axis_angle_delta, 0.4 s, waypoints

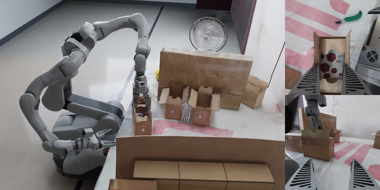R 225 -309 106, 81 55 -17, 56 -83 0, 119. L 372 -90 177, 5 -17 -98, -97 -25 0, 73. Camera 535 -1546 1286, -9 82 -56, 99 11 0

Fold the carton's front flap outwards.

right position: 0.0 0.0 0.0; rotation: 0.15 0.28 -0.95 0.1
left position: -0.3 -0.1 -1.4; rotation: 0.42 -0.62 -0.67 0.1; gripper: 12.0
